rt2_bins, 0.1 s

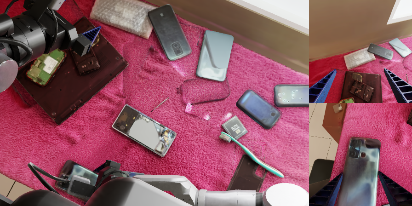R 109 152 13, -10 58 -81, 98 18 1, 79. L 437 317 227, 78 -21 -59, -26 -96 -1, 103. Camera 136 -9 1121, 21 10 -97, 44 -90 0

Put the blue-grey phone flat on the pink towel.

0 128 128 128 128 127 128 28 128 128 128 128 128 128 0
